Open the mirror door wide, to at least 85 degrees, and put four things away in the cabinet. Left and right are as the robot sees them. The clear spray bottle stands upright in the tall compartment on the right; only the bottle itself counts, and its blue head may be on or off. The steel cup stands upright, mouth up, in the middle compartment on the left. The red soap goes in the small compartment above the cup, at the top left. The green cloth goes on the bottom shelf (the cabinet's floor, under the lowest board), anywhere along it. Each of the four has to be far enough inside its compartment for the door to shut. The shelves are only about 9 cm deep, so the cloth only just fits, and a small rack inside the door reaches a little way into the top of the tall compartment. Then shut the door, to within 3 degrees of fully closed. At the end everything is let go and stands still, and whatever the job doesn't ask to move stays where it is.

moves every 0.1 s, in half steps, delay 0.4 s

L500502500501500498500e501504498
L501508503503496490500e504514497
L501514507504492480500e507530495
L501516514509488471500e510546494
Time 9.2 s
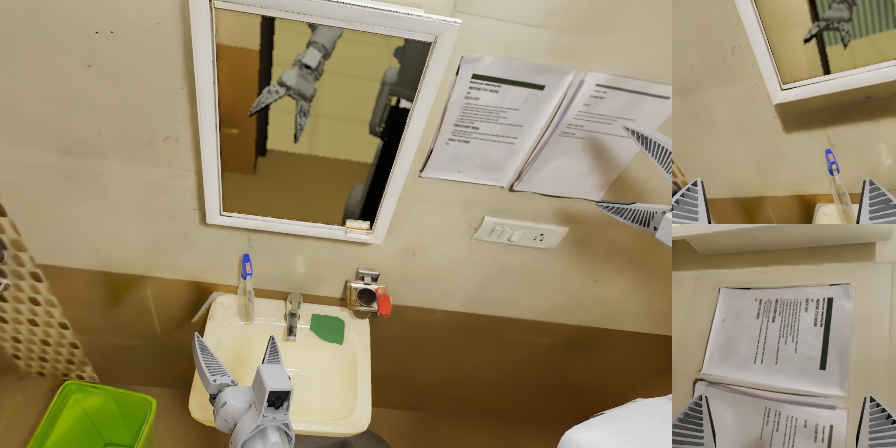C549 R623607387469533589487406530119e703639293 L483688344470535589593530519119e471621201

L504518523513486464500e512560495
L507518533515484456500e514572499
L515514544519484449500e516584504
L521508557523484444500e516592513
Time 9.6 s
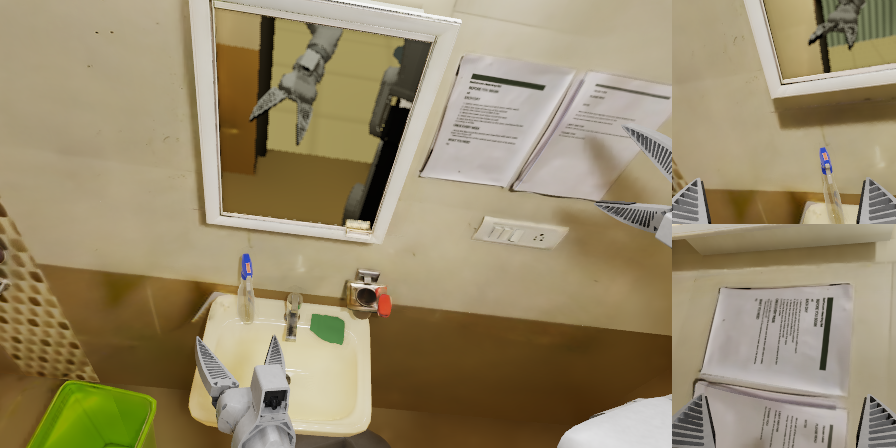C549 R623607387469533589487406530119e703639293 L484691345471537588595519523119e472625200

L529502568525484438500e513600526
L538494577526486435500e513602539
L546486587526488435500e511604551
L553480595526490435500e510602565
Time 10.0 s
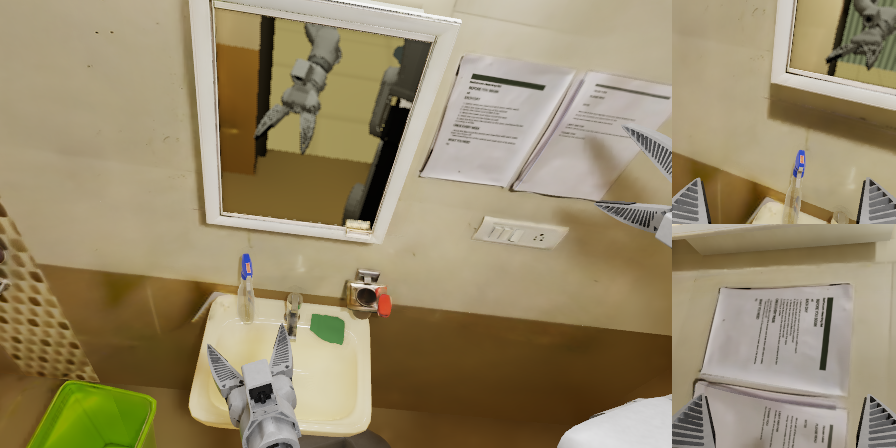C549 R623607387469533589487406530119e703639293 L488698350475539589593483533119e475640201

L562472600524494435500e508596577
L567466598522498439500e506586585
L575464593518500442500e503576591
L576466587514502449500e503564595
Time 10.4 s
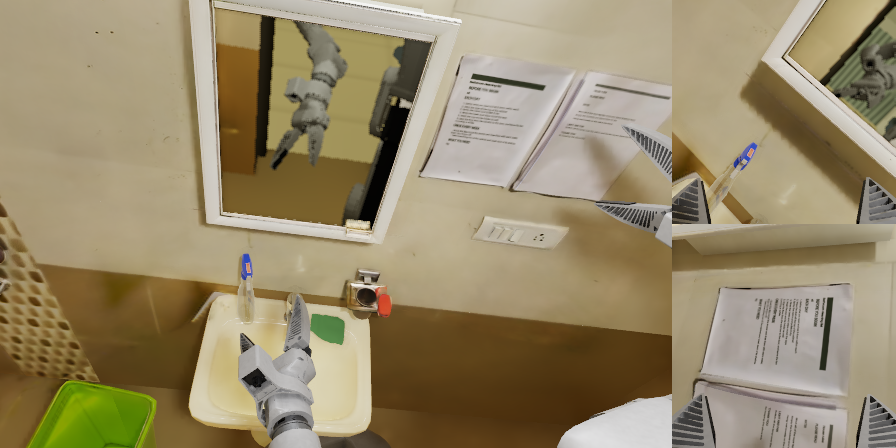C549 R623607387469533589487406530119e703639293 L500701364485535593569437535119e477660209

L575464580511504454500e501552594
L571468570508506461500e501540587
L566470559506506469500e501530578
L557476547504506475500e500522566
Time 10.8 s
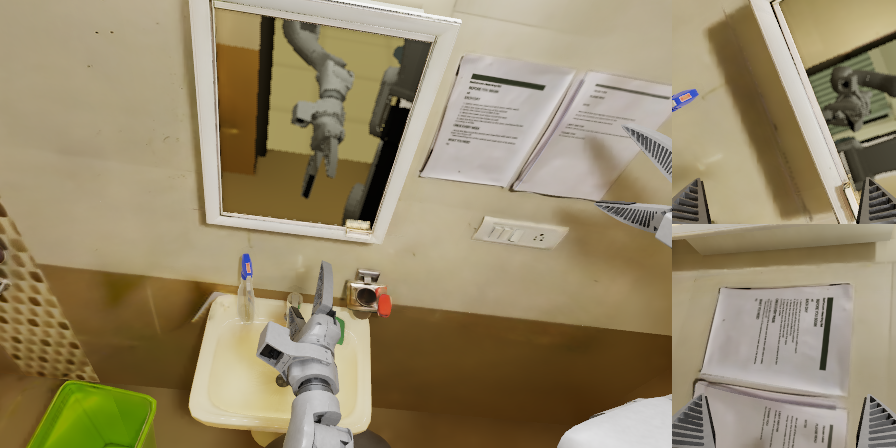C549 R623607387469533589487406530119e703639293 L517698382499528596533410527119e479677225

L538482534503504481500e498512549
L521490520501502489500e500506530
L506494510e500504513
L503498504
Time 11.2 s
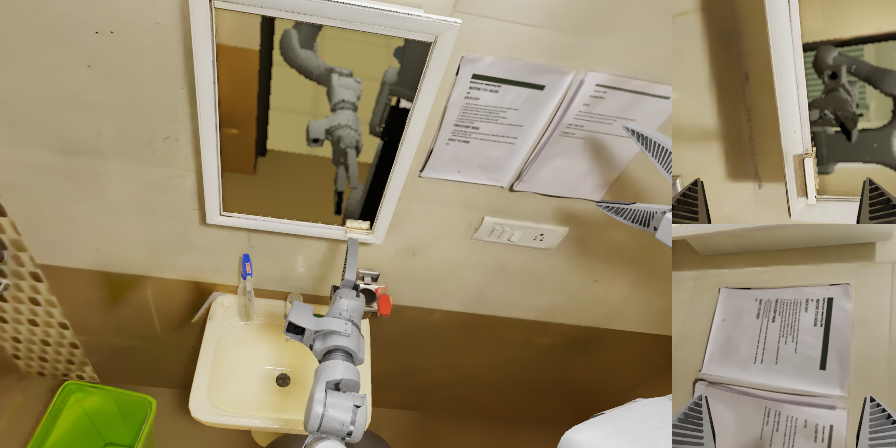C549 R623607387469533589487406530119e703639293 L533694394511524597509403523119e479685241

hold
hold
hold
hold
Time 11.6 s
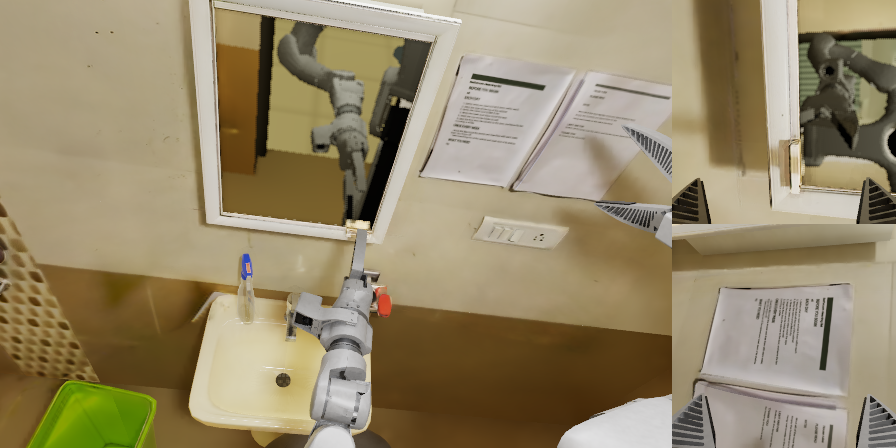C549 R623607387469533589487406530119e703639293 L538692397514522597503402521119e479686247

L501500510507500499474
L503500520514500499474
L506504522515502497464
L508504523515502497476
L508502523517500498463
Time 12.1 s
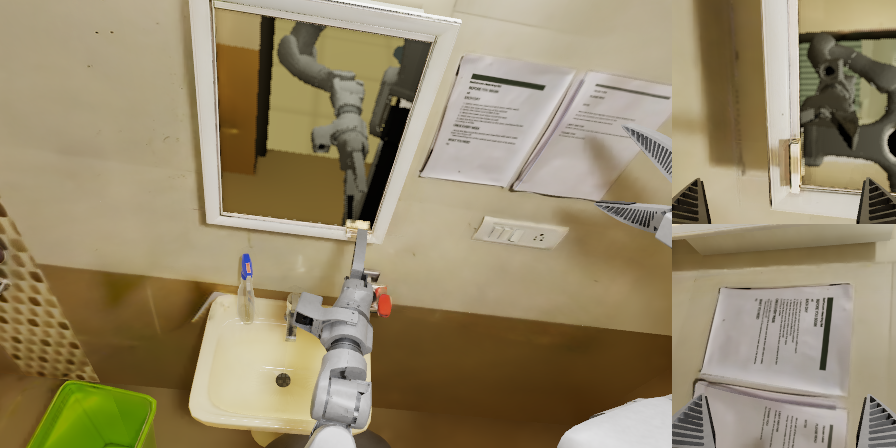C549 R623607387469533589487406530119e703639293 L538692398514520597503402520111e479686247

L508500523517500498475
L507500524513502498473
L508500527510502499485
L508498527507502499491
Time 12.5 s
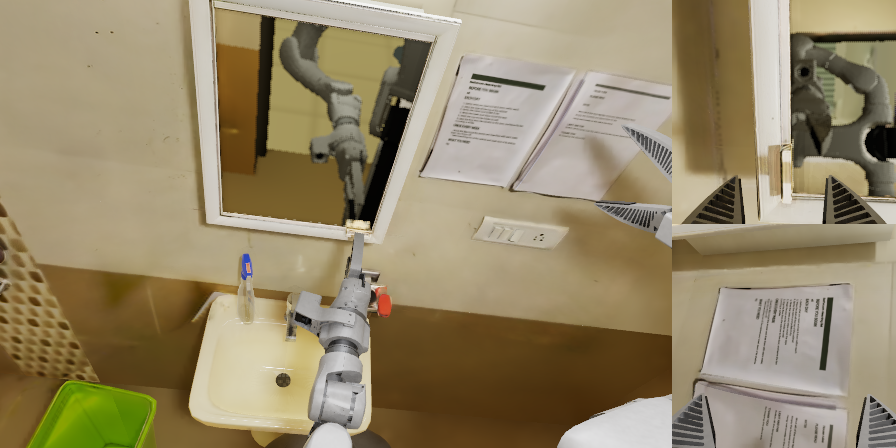C549 R623607387469533589487406530119e703639293 L538692403514509599501400509057e481688247

L507498524
L506498515500500500492
L504498505500500500493
hold
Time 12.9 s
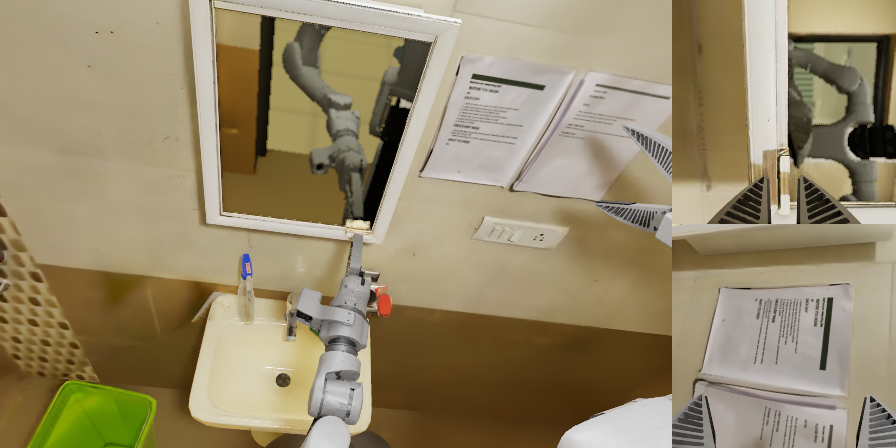C549 R623607387469533589487406530119e703639293 L539692408515500599500400500021e483690250

hold
hold
hold
L500498500500500500494
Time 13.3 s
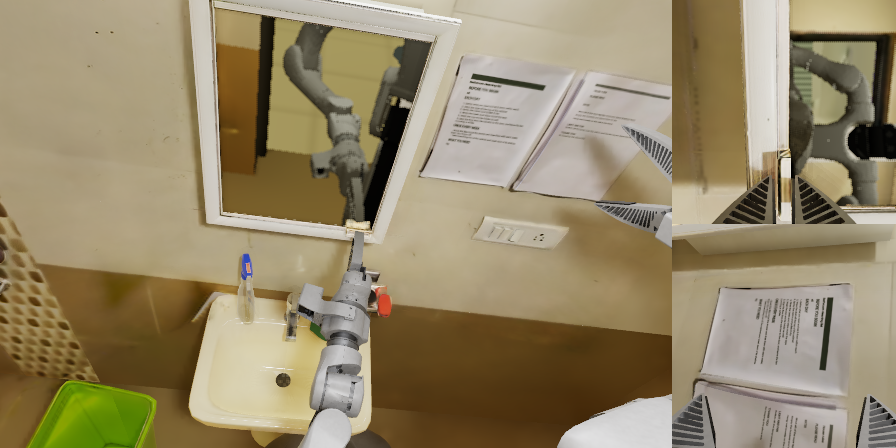C549 R623607387469533589487406530119e703639293 L540693410515500599499400500014e484691253

L500498500500500500494
hold
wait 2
L496500475500504500500
L489500449500508500500
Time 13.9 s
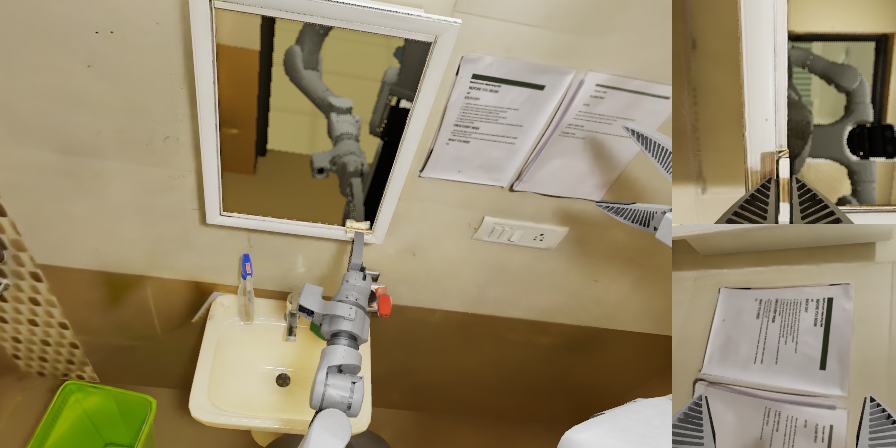C549 R623607387469533589487406530119e703639293 L539692410515499599500400499010e484690252

L484500432500508500500
L480500428502508501500
L484500446502506501500
L481502447499506502500
L474500438500508500500
L479500450500506500500
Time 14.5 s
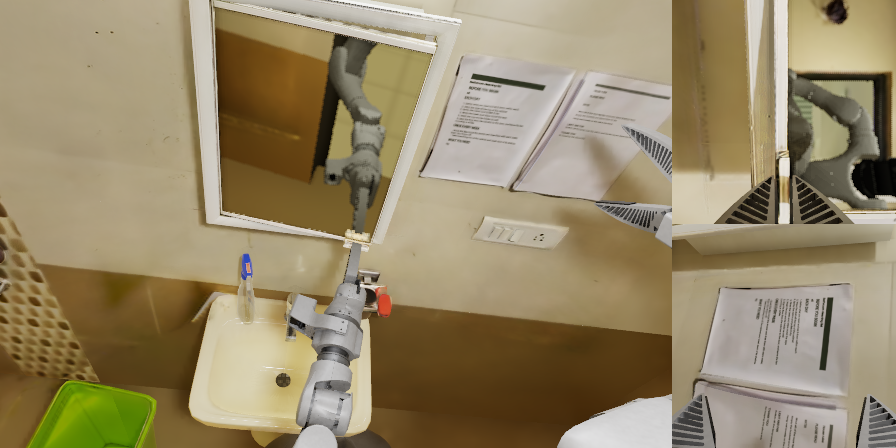C549 R623607387469533589487406530119e703639293 L537692400520499598499400500010e478684244

L477502451499506502500
L468500442500508500500
L474502452500506500500
L470502454500504500500
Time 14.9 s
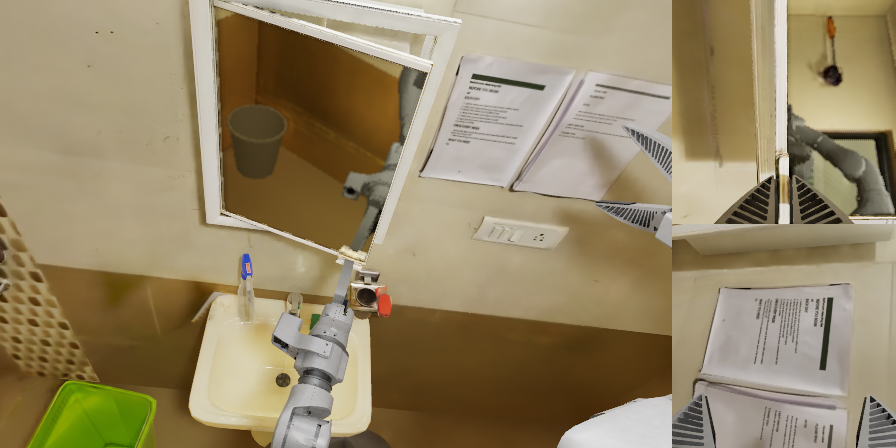C549 R623607387469533589487406530119e703639293 L533692390524499597499400500010e470674235

L461500447500504500500
L469502456
L467502457
L456500451500502500500
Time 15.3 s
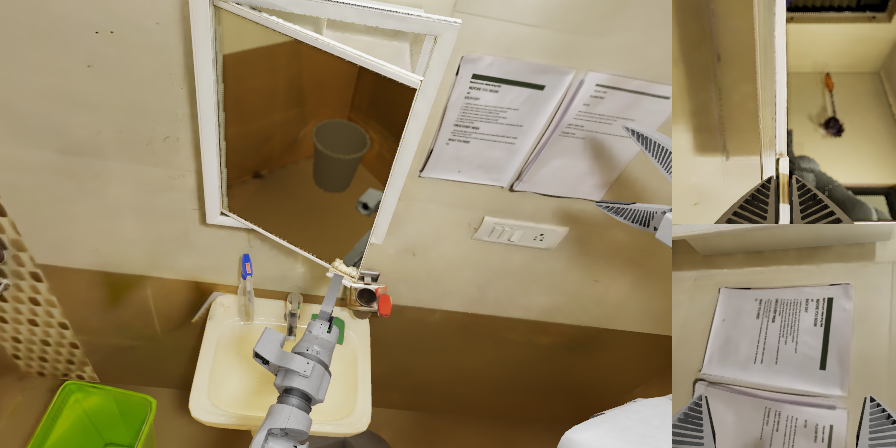C549 R623607387469533589487406530119e703639293 L528692380529500596499400500010e464660229

L465502460
L462504461
L450502457e514468458
L458502464
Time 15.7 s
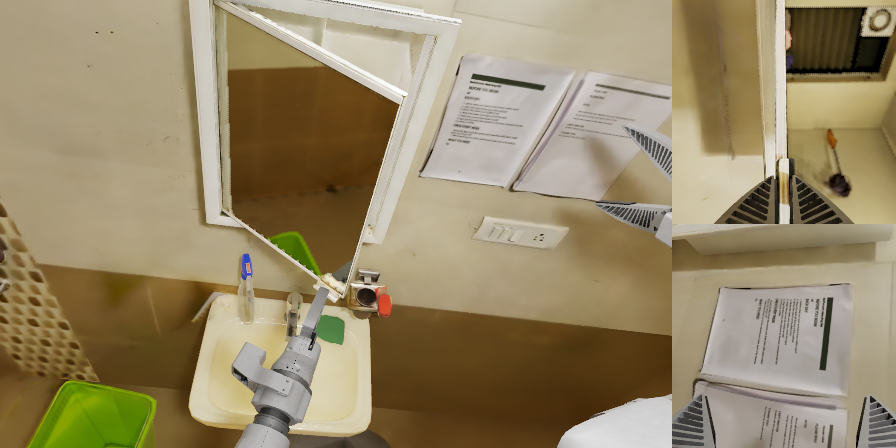C549 R623607387469533589487406530119e703639293 L520692371531500595500400500010e461648224

L455502466
L445500463
L454502471
L454502475
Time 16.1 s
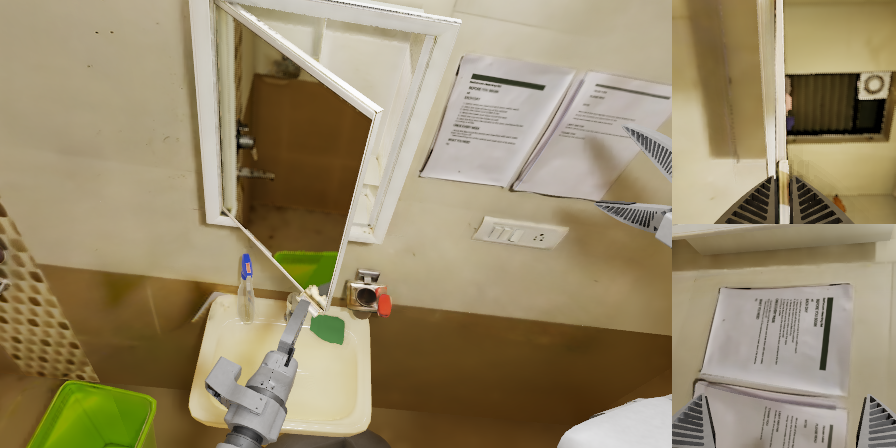C549 R623607387469533589487406530119e703639293 L512692364531500595501400500010e461639218

L446500473
L452502476499500497500
L461502483
L480500491
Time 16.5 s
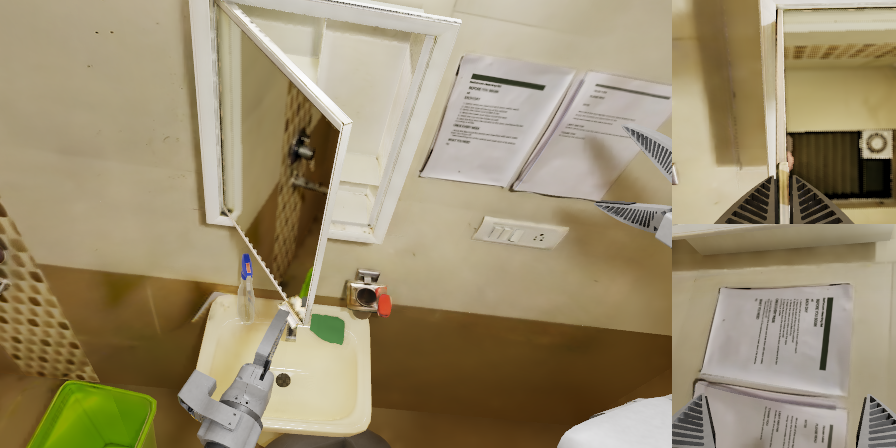C549 R623607387469533589487406530119e703639293 L502692358531500595501400500010e463635213

L493500496
L498500499501500498540
L498500499501500498540
L501500498501500498540
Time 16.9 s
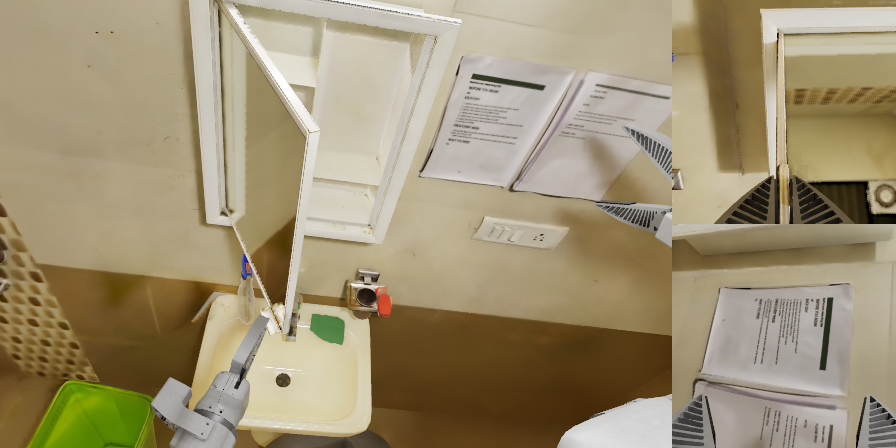C549 R623607387469533589487406530119e703639293 L494692355532500595501400500010e464632211

L501500498501500498530
L500500500500500500519
L500500500500500500507
hold
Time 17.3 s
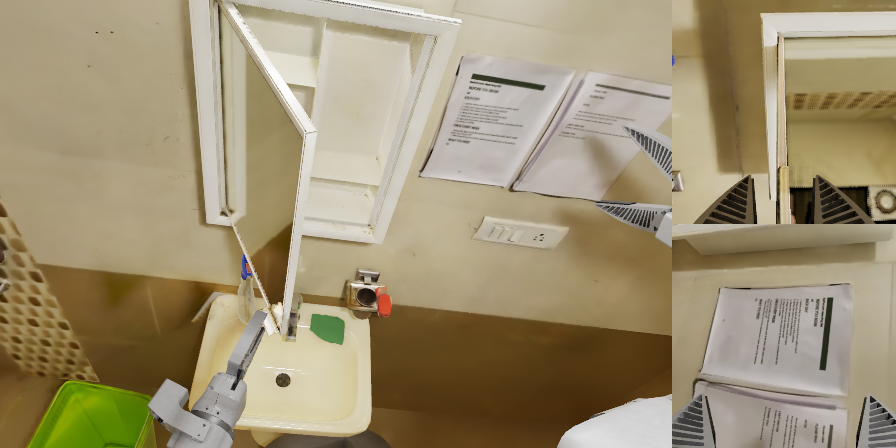C549 R623607387469533589487406530119e703639293 L493692354531499595500400499050e464632211

hold
hold
L508488481
L515476465
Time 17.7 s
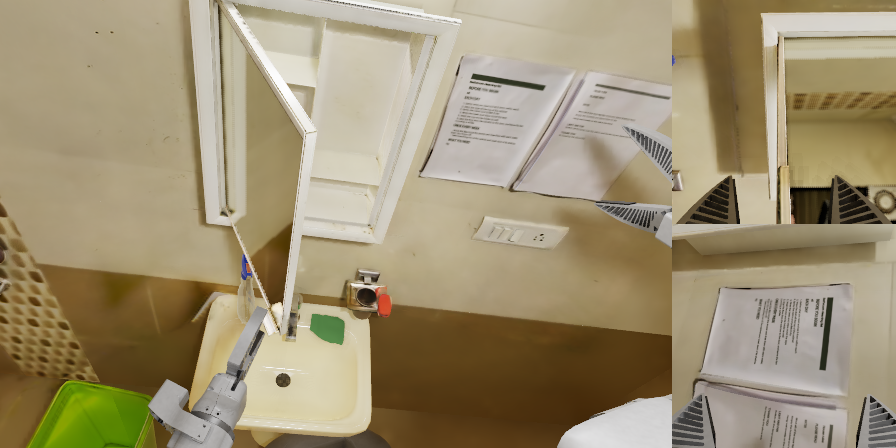C549 R623607387469533589487406530119e703639293 L493692354531499595500400499074e465632211

L522466439
L525460425
L544458449e569476424
L560454478496496498500e571496432
L565442510
L567446527500494500500
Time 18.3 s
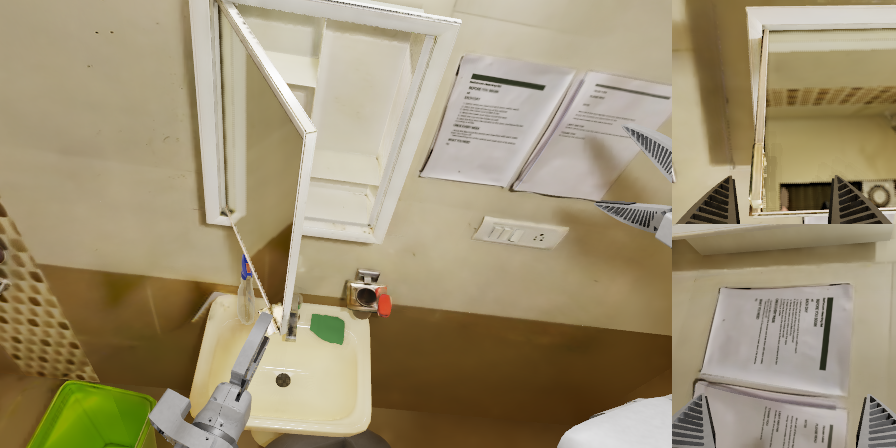C549 R623607387469533589487406530119e703639293 L497685347532498595500400498074e469628203

L552448547e519532490
L535448560e502546505
L506444556
L491446541
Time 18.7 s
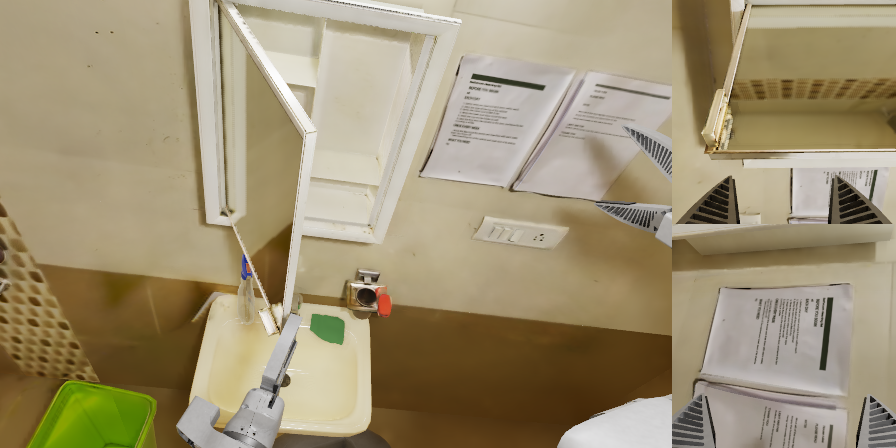C549 R623607387469533589487406530119e703639293 L509676344531500595499400500074e480626193

L476460519
L468470501
L469482490
L471490486
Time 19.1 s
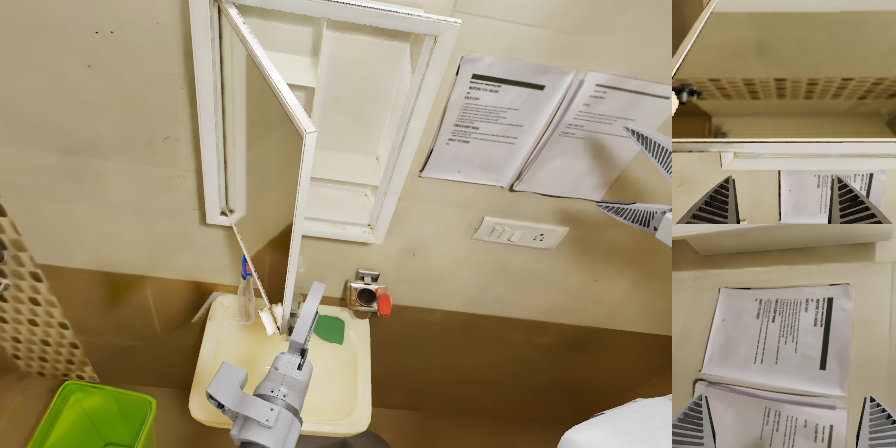C549 R623607387469533589487406530119e703639293 L515666354529500596499400500074e480631193

L473490487500496500500
L473488487
L481492492
L493500496
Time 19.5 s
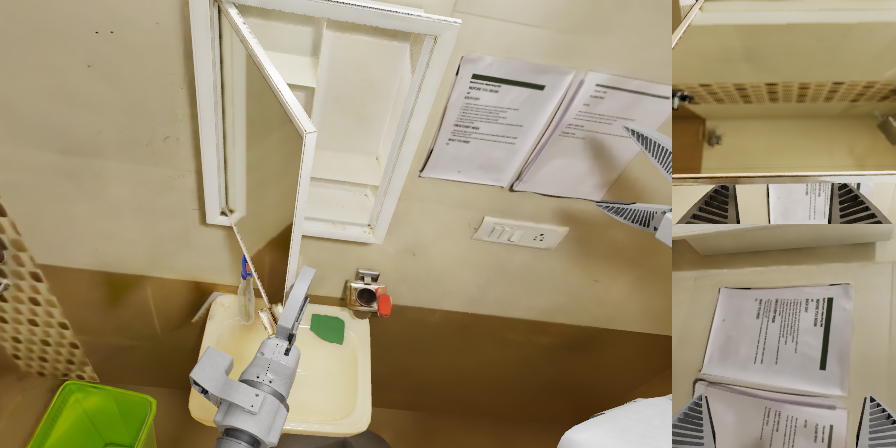C549 R623607387469533589487406530119e703639293 L510659355529499596500400499074e480629193

L496502500
L496502500
L496502500
L496502500
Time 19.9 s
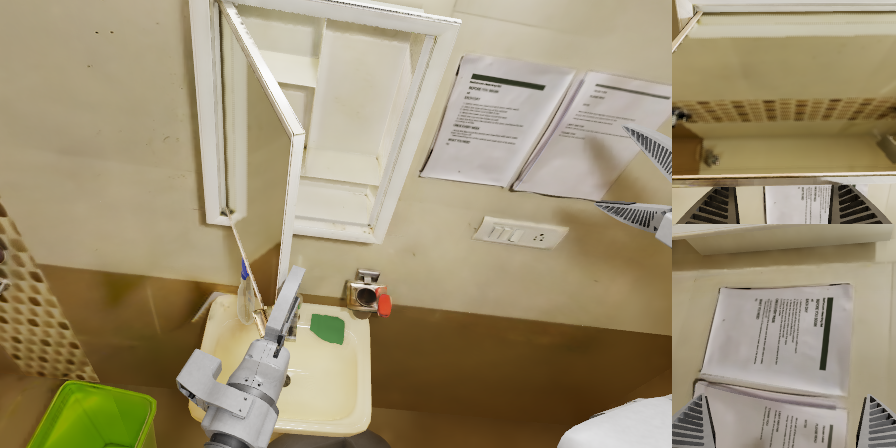C549 R623607387469533589487406530119e703639293 L506657353528499596500400499074e483626191

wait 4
L491504500e497498501
L470518500497500501500e492498507
L440534501496498500500e482500513
L411544504496498500500e473504520
L389542503496496503500e467504527
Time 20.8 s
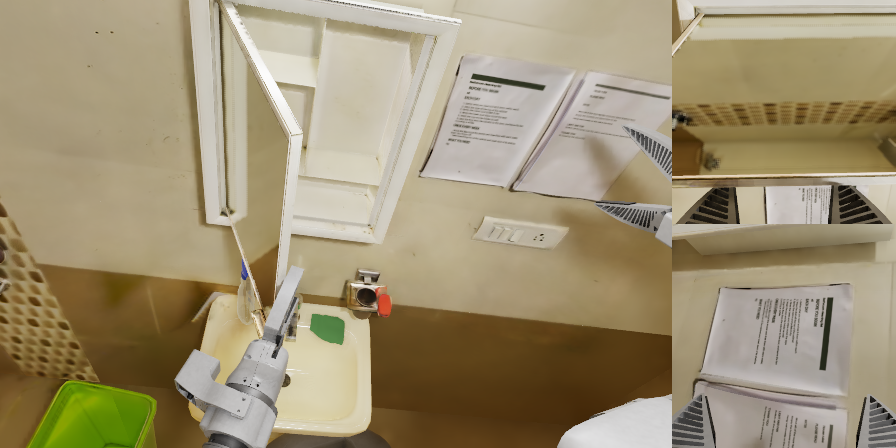C549 R623607387469533589487406530119e703639293 L505658353528499596500400499074e482626191

L373534504499494502500e465502531
L365522502500494500500e464502533
L364506503502492501500e466502534
L374494502504492502500e469500531
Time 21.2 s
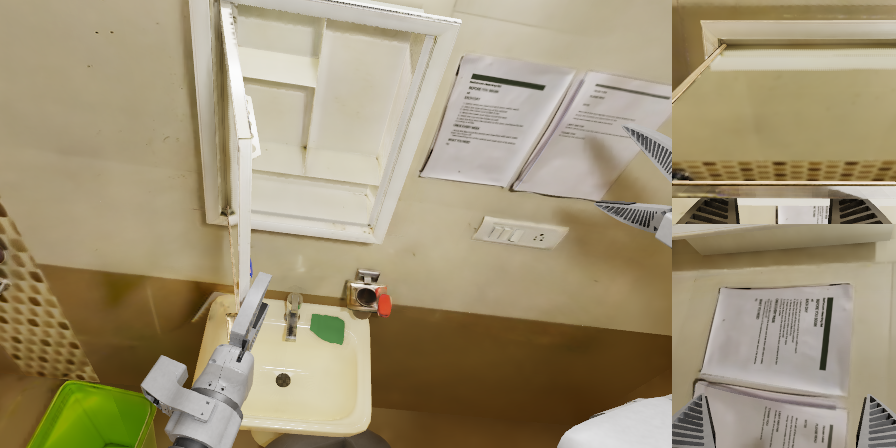C549 R623607387469533589487406530119e703639293 L490665353526502597500400502074e479626194

L391484500504494500500e473500529
L416482500504496500500e480500523
L452486501e488500514
L485492503e495500504
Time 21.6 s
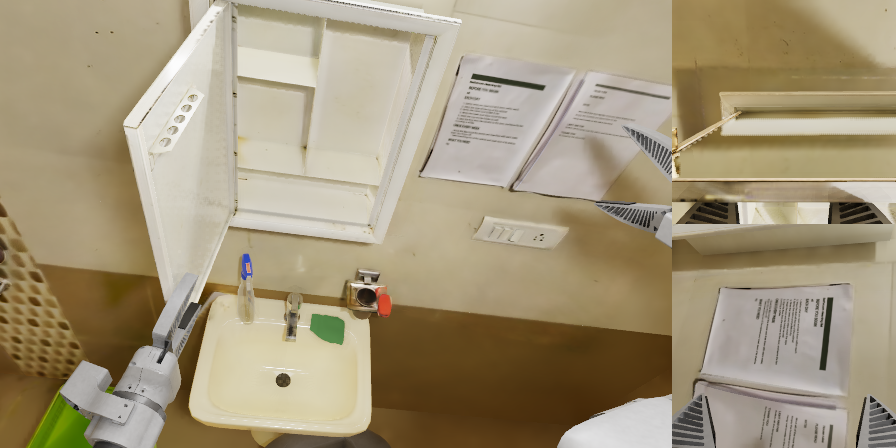C549 R623607387469533589487406530119e703639293 L462669353520502598500400502074e472626200

L501494503
L504496502
L504498502
L504498502
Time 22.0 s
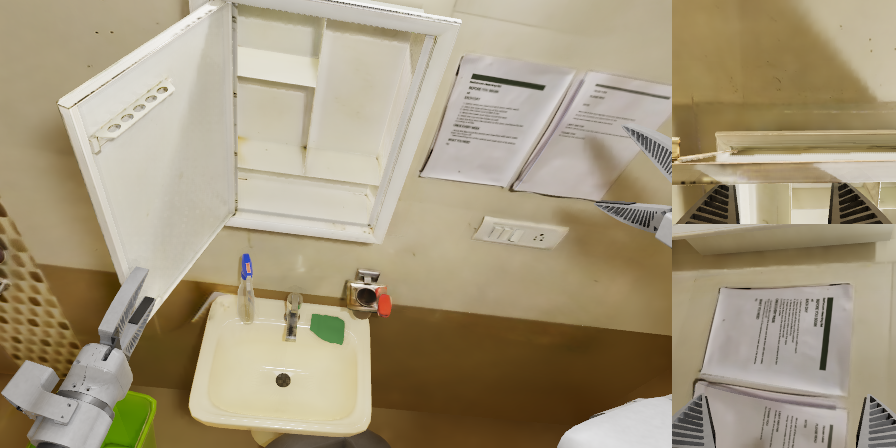C549 R623607387469533589487406530119e703639293 L447666352517500599500400500074e469626204

L504498502
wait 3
L504504500e504502497
L512514495498500504500e507506492
L520532488494502506500e512512486
L526548482493502510500e517518482
L537558479492504514500e522524480
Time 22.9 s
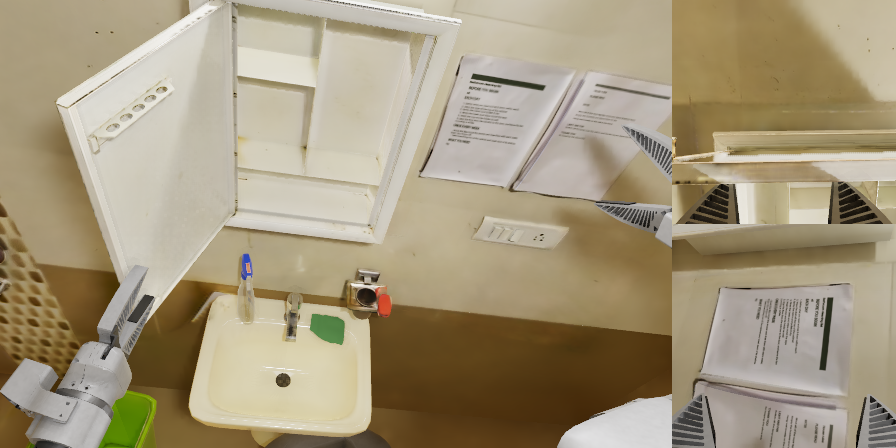C549 R623607387469533589487406530119e703639293 L447666352517499598500400499074e469626204

L545568476491506516500e526530478
L547576476490506518500e531538476
L556580476489506519500e537542474
L563582477490508522500e541548475
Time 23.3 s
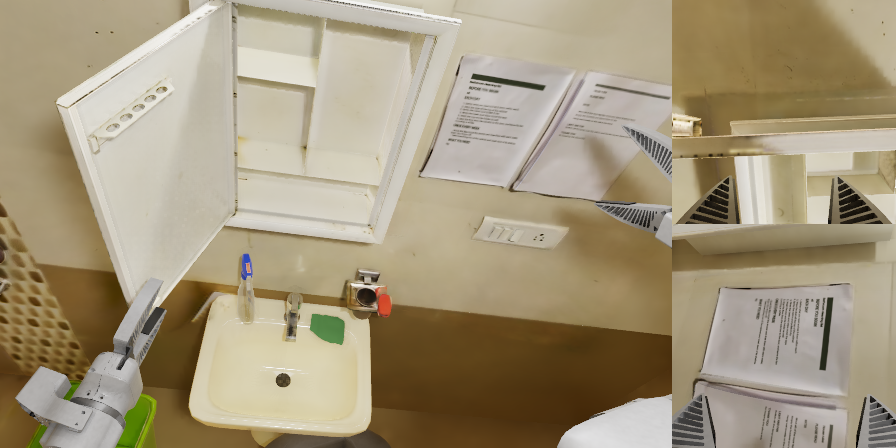C549 R623607387469533589487406530119e703639293 L453673350520505598505400504074e471629201

L562584482490508522500e544554478
L564582487492508523500e548558483
L565578494493508526500e552562485
L560570503495506527500e555564491
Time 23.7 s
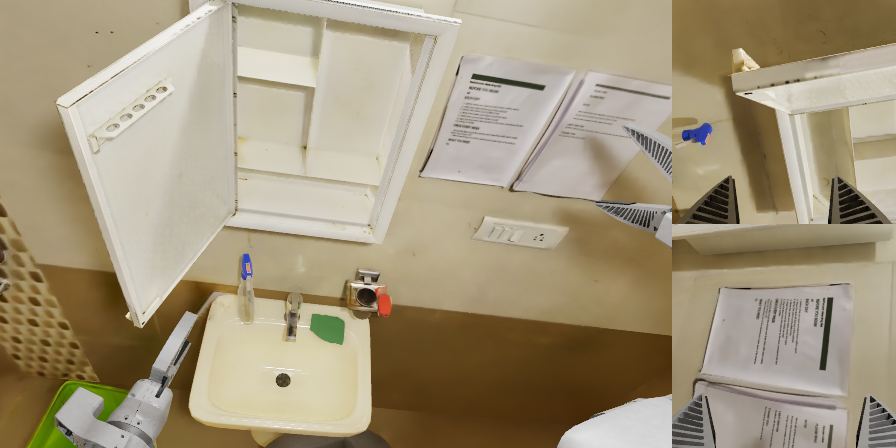C549 R623607387469533589487406530119e703639293 L465690345524516596520403511074e477637197

L555562512497504526500e557566497
L548552521499504527500e556566501
L540540531500504530500e557566508
L534530539503502529500e557566513
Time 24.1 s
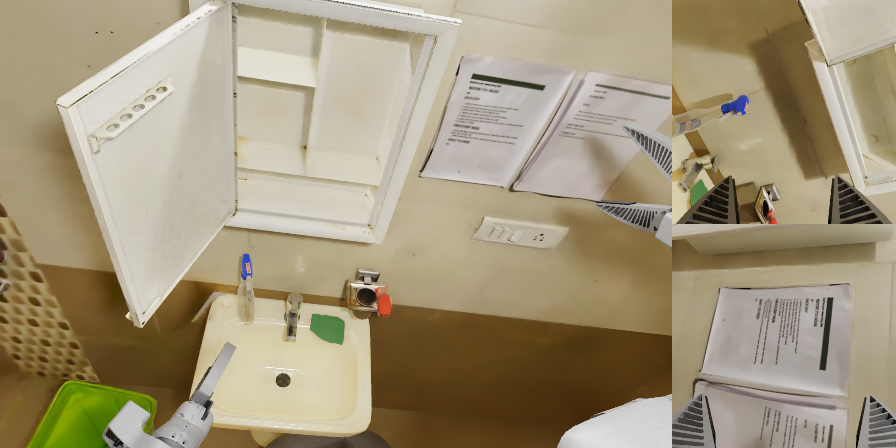C549 R623607387469533589487406530119e703639293 L479709342527528592538409516074e487648194

L524518543505498528500e558562518
L514506546505496528500e557558522
L504492552506494526500e552554526
L499484552505494523500e546550529
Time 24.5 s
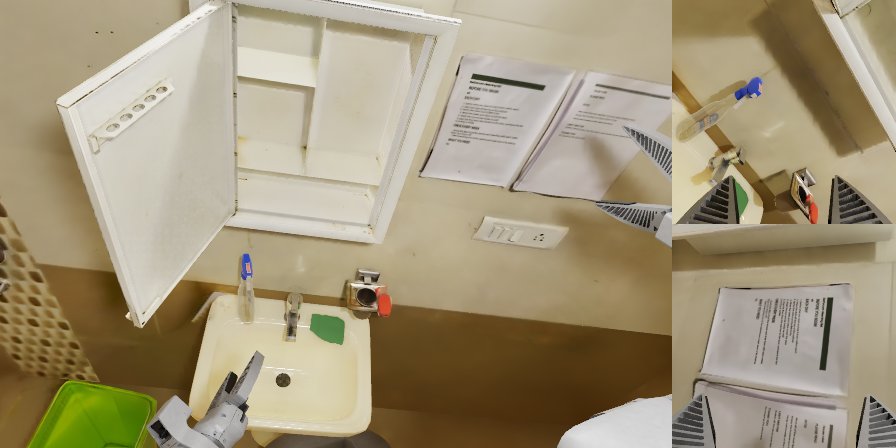C549 R623607387469533589487406530119e703639293 L489721346524535590557420516074e498661195

L495480547506494522500e543544530
L490476543506494519500e539538528
L487474536505492516500e532530524
L489478528504494514500e528522520
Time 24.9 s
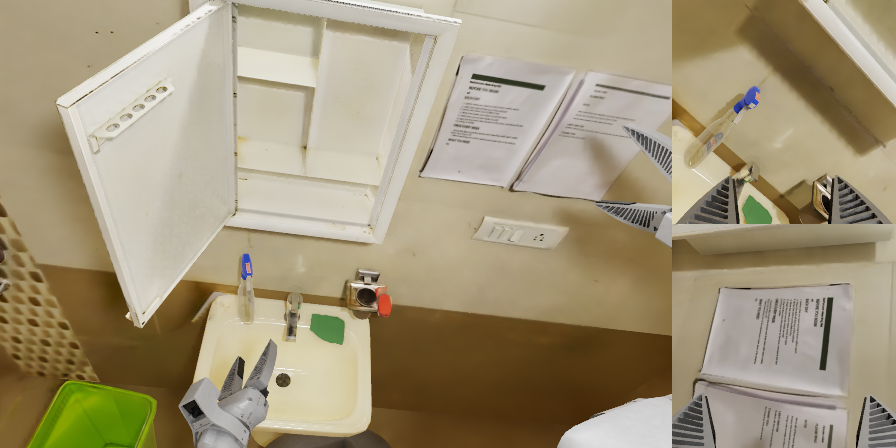C549 R623607387469533589487406530119e703639293 L492723355515537592572433516074e508672199

L491482520504496509500e521516516
L495488513504496505500e513510509
L499494506e507504504
L496496503
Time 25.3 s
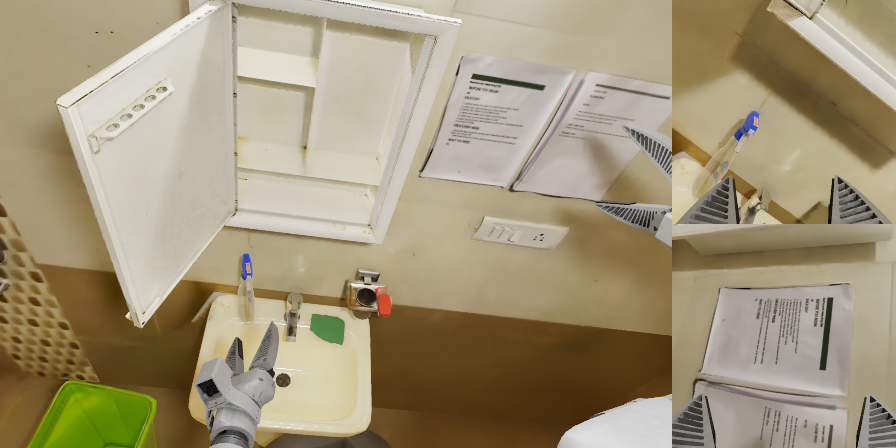C549 R623607387469533589487406530119e703639293 L491719363506536593580443517074e515679204

hold
hold
hold
L494504503e498502504
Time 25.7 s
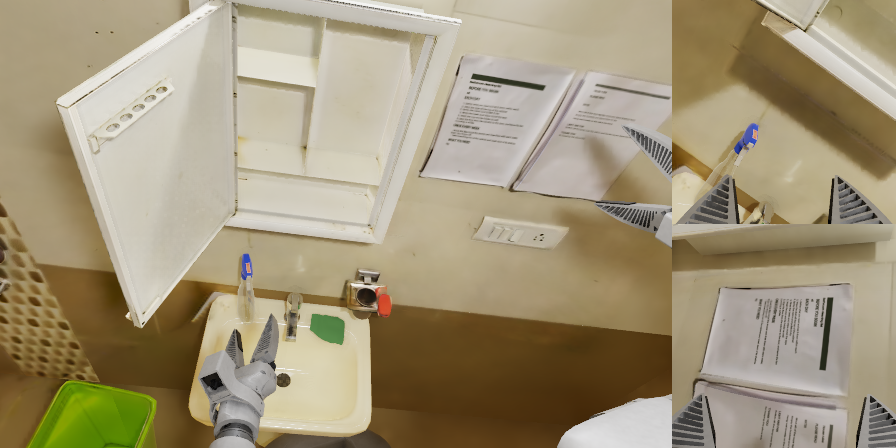C549 R623607387469533589487406530119e703639293 L490717365503534594581445517074e517681206

L486518513498494499500e497510514
L475538530496490498500e494522528
L468556546497486496500e490532543
L466574559496482498500e490538556
L467590569494478499500e488542568
L477600576491478500500e486544581
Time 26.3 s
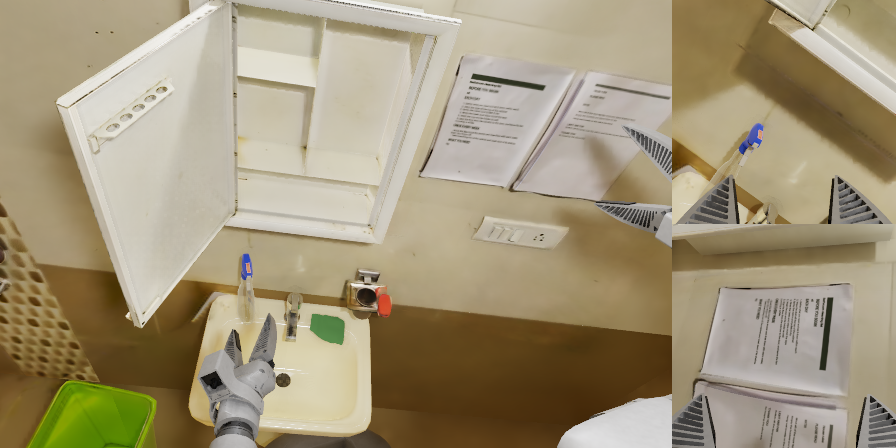C549 R623607387469533589487406530119e703639293 L488720367501535593581444520074e517683208

L487606582488480500500e483544591
L502608585486482504500e482540600
L514604583485484510500e483534607
L519592579485486515500e484526610
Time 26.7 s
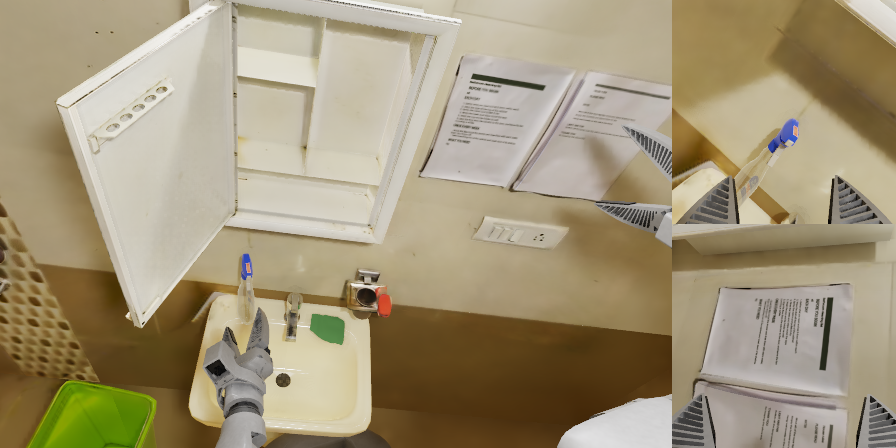C549 R623607387469533589487406530119e703639293 L483737379489540591576444533074e515690219

L520578572486488522500e484520612
L516560566486490526500e484512612
L509540559488492530500e484504610
L499518552493492533500e487496604
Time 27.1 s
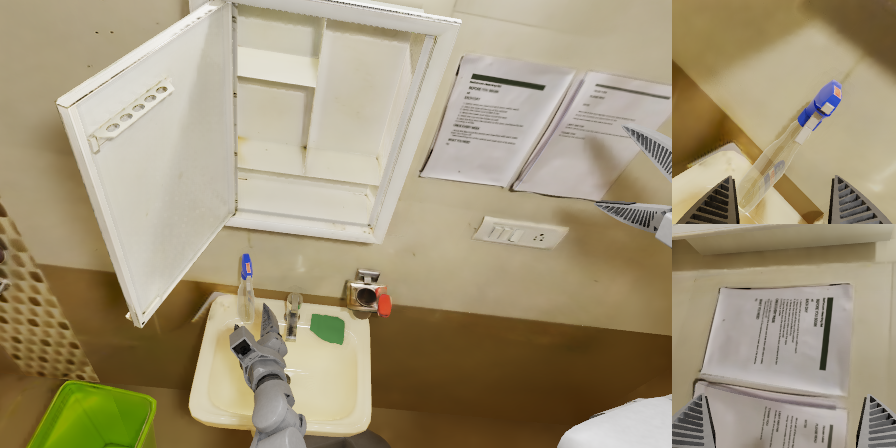C549 R623607387469533589487406530119e703639293 L487761395477549584573452548074e512698239

L488500543495494534500e489490596
L477484538497494535500e489486587
L471474532501494535500e491484579
L469466528503496531500e493484567
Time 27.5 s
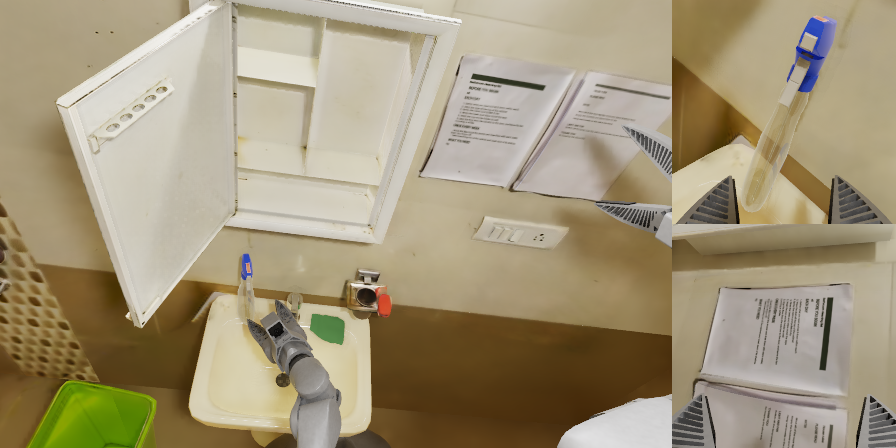C549 R623607387469533589487406530119e703639293 L493774406462552577577471557074e510700261

L468466521504496525500e495484552
L473470517503496520500e495488538
L481480510502498513500e497492523
L493490508e497496510
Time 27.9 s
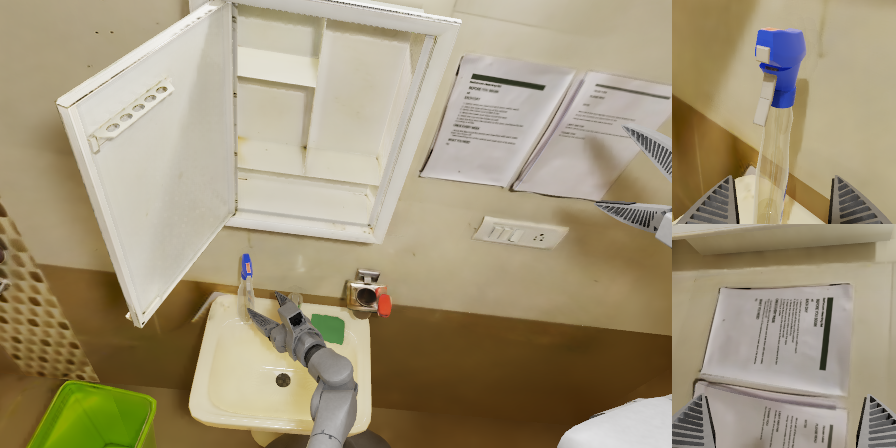C549 R623607387469533589487406530119e703639293 L491772412448542574579491561074e509698278

L496498503
hold
hold
hold
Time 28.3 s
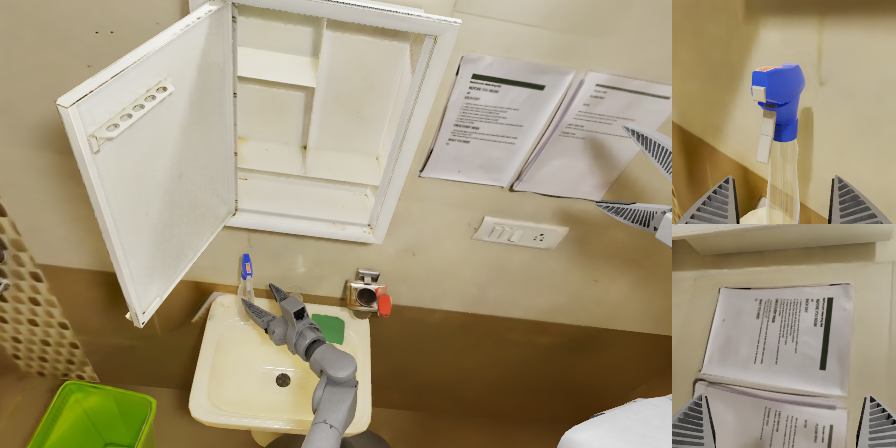C549 R623607387469533589487406530119e703639293 L487767415442535574579499562074e508696284

L490504515
L477510531
L474512536501500498495
L474512536501498498495
L476512532500498500490
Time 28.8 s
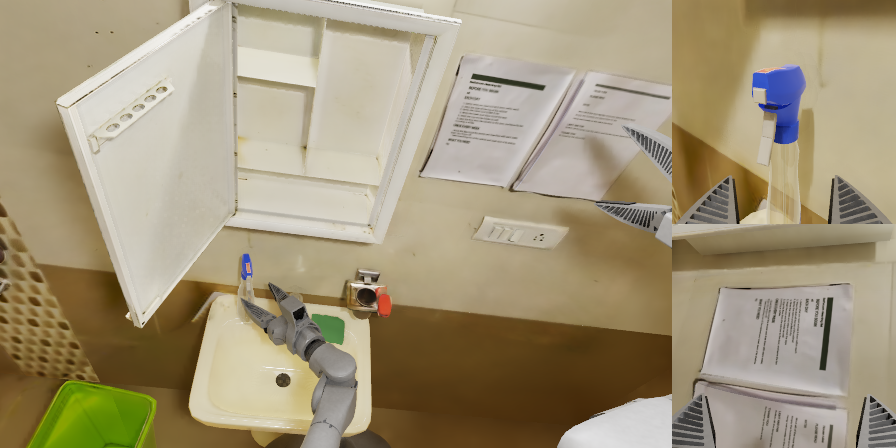C549 R623607387469533589487406530119e703639293 L486767415442534574579500562074e508695286

L478508531501500498491
L479508530501500498491e517468557
L478508527501498498495
L498502520501500498490
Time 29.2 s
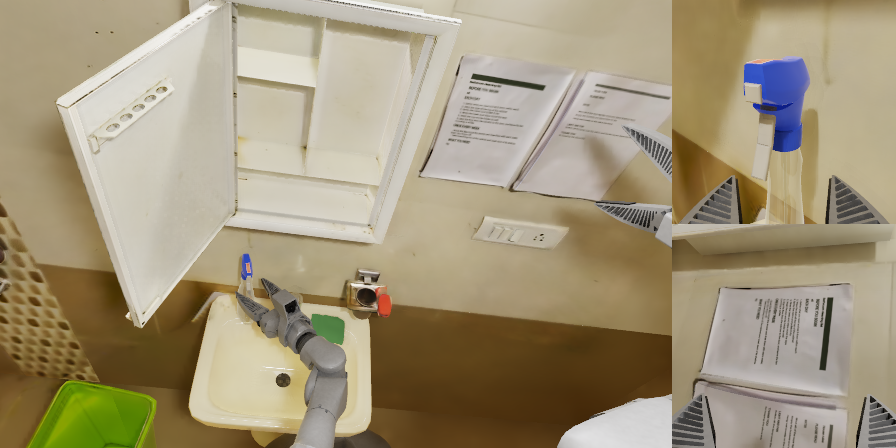C549 R623607387469533589487406530119e703639293 L481770421442534574579500562067e509691295

L502492513501498498490
L501500503500498500490
L498502499500498500490
L498502499500498500490
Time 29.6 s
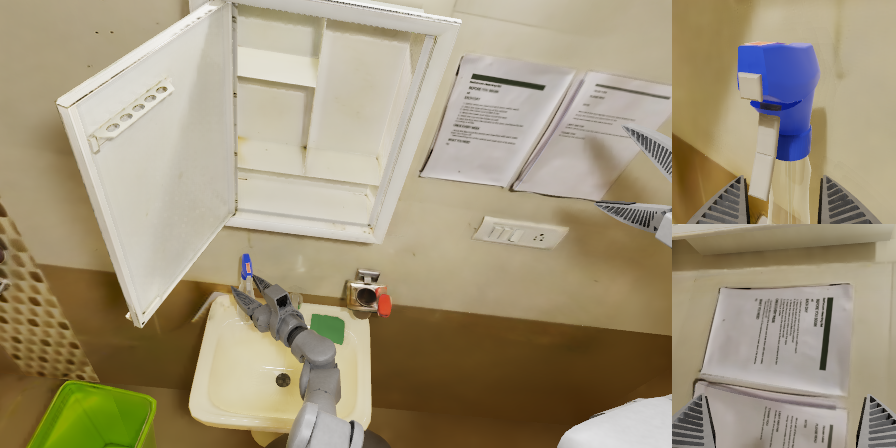C549 R623607387469533589487406530119e703639293 L477773426442535574579500561054e513685306

L500502500501498498490
L498502499501498498490
L500502500500500500490
L500502500500500500490
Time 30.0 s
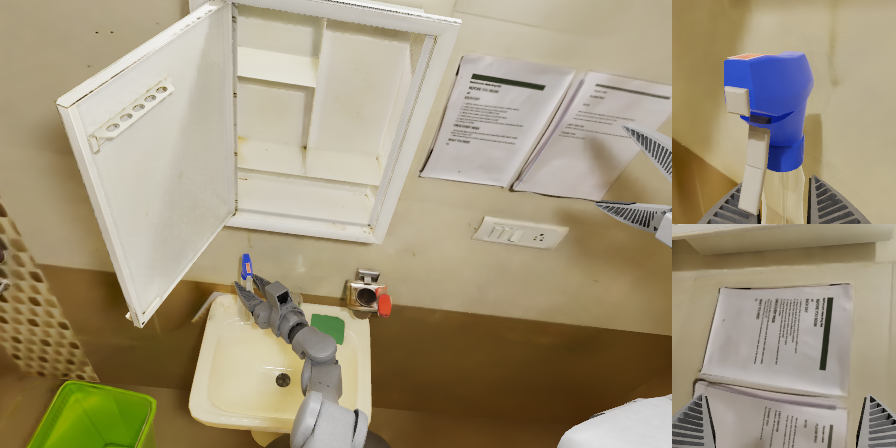C549 R623607387469533589487406530119e703639293 L477772427442535574579500561037e514683309

L501502498500500500490
L501502498500500500495
L500502500500500500495
L500502500500500500495
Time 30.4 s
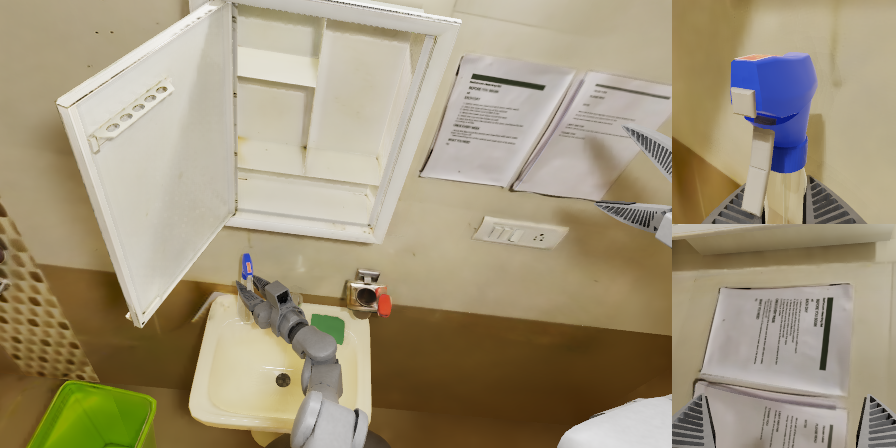C549 R623607387469533589487406530119e703639293 L477772427442535574579500562031e514682310

L500502500500500500505
L501480494
L501456489
L510430469498510499500e416588320
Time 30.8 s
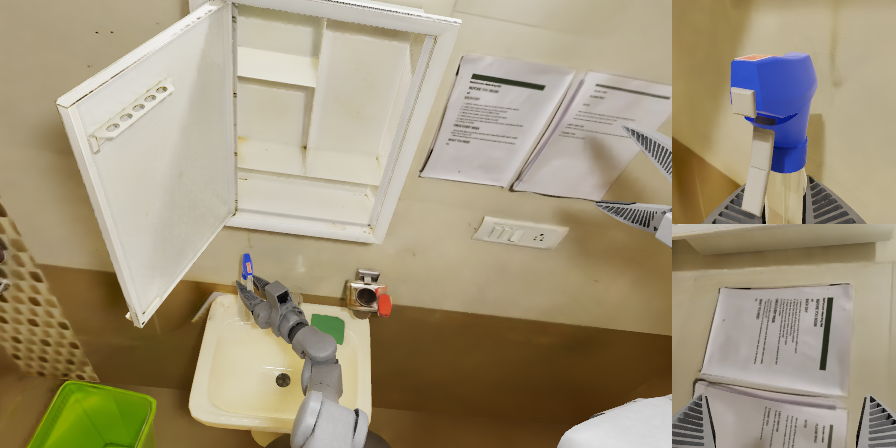C549 R623607387469533589487406530119e703639293 L477772427442535574579499562031e513683309

L511412438497516501500e403582293
L522390409496522503500e403560281
L532376392496528503500e406536283
L538366384498530504500e411514295
L534398409498524504500e441502349
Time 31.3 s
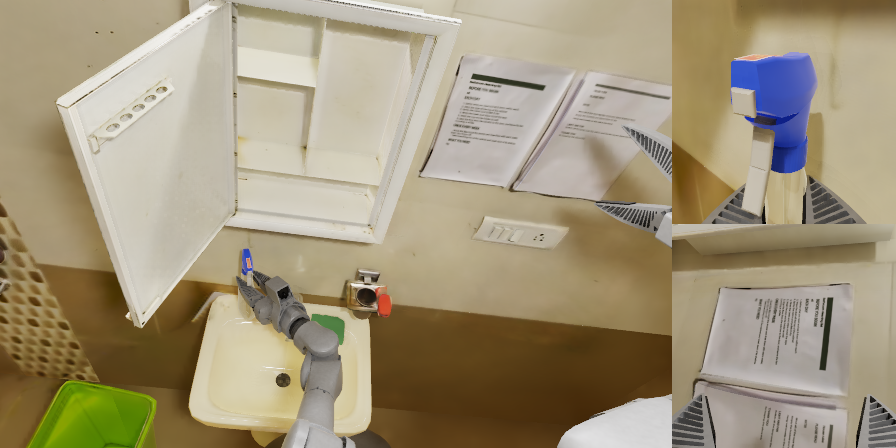C549 R623607387469533589487406530119e703639293 L477766427442534574578498563031e508689297

L537404415498524504500e447488371
L542414432496524503500
L545416447496524503500
L553410465499526502500
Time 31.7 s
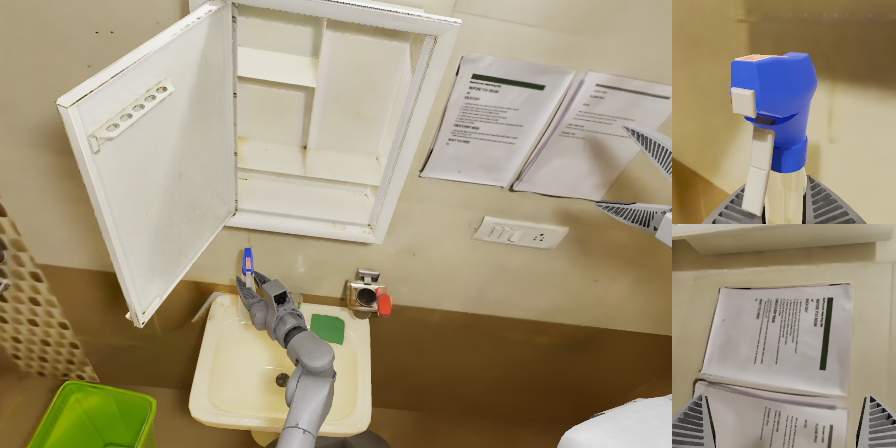C549 R623607387469533589487406530119e703639293 L480749415451534580585498553031e496695270

L559410475499526502500
L564410483501528503500
L566410488501528503500
L565410490499528502500e470476493
